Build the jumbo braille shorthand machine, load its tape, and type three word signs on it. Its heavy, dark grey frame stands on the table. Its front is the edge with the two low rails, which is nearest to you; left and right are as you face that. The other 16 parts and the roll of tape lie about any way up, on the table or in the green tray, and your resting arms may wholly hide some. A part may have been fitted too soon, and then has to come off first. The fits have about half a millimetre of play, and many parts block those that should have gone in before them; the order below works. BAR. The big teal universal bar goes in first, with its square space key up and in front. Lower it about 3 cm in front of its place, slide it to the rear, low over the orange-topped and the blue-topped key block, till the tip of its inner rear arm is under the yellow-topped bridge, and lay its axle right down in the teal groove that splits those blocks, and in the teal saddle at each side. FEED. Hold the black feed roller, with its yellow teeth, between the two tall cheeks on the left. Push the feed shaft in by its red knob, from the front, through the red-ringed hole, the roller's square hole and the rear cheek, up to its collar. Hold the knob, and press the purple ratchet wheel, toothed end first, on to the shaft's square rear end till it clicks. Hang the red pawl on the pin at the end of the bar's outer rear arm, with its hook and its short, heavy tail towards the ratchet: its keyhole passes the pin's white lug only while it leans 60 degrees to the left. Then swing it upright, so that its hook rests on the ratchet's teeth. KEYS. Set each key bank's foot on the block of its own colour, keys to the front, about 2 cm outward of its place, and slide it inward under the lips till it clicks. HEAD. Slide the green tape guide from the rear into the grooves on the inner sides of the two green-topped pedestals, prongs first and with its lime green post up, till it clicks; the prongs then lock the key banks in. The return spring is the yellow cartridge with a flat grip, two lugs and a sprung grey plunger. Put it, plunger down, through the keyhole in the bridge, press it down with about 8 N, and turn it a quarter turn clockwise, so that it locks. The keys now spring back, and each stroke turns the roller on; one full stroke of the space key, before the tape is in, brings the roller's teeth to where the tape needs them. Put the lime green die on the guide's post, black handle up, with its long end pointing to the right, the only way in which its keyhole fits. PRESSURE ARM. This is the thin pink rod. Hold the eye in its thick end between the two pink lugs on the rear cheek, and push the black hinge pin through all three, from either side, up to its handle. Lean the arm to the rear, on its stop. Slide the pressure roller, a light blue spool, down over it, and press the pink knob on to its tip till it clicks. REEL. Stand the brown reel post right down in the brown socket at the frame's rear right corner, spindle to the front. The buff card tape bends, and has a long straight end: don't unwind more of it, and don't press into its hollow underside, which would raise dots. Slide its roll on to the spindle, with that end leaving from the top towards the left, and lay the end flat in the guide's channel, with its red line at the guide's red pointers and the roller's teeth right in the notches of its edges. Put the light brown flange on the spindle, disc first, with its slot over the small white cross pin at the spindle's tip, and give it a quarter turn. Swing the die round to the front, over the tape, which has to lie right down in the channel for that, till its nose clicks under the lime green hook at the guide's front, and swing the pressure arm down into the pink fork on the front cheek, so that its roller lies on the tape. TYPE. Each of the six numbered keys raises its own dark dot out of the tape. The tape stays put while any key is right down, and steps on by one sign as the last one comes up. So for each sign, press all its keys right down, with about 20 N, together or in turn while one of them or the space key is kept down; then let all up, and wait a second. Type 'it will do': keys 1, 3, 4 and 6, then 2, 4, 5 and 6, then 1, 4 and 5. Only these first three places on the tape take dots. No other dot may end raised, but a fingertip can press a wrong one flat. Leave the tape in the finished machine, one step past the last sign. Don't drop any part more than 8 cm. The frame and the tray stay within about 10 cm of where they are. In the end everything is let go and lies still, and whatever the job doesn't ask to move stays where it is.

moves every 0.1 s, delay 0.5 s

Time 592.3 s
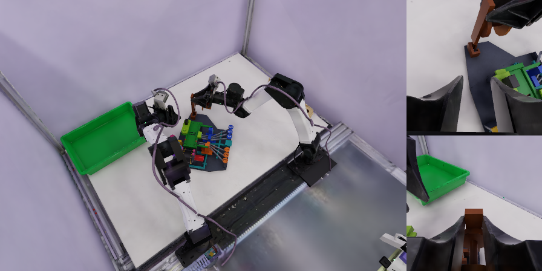C557 R485725453403486519519497598024 L467733433555532577584476451043

R504515494496498498490
R504514494496498498490
R504513494497498498490
R504514494496498497490
R504514495496499497490
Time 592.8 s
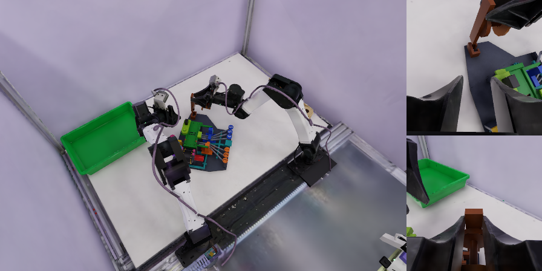C557 R485725453403483518519496598024 L467733433555532577584476451043

R503513495497499497490
R501508496498499498490
R500504498
R499502498
R500501499
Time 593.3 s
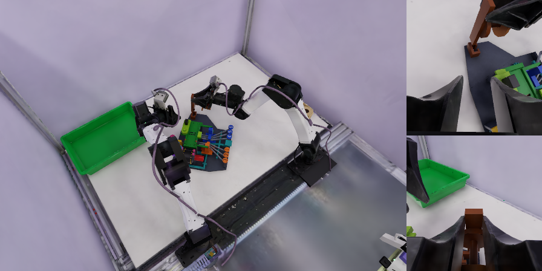C557 R485725453403482518519497598024 L467733433555532577584476451043

hold
hold
hold
R500500501500501500490
R499500499
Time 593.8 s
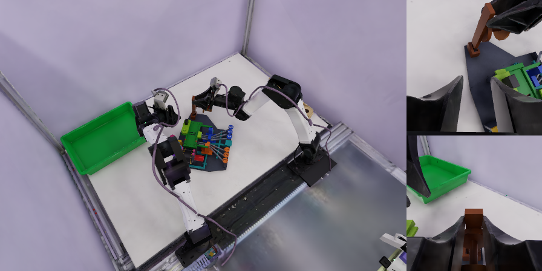C557 R486728452403485518519499598024 L467733433555532577584476451043

R498501497500500499490
R499501497
R498501496
R498500497
R498499497
R498499497
R498499497
R498498497
R499498498
R500498499
R500497501
R501497502
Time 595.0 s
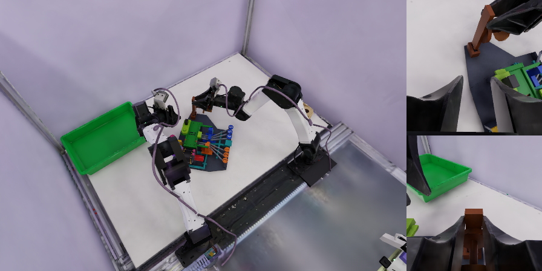C557 R486729452403486518518499598024 L467733433555532577584476451043

R500497501
R501497501
R500499501
R500501501
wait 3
R500502501
R500502501
R500502501
R500502501
R500503501
R500504501
R500503500
R500501501500501499490
hold
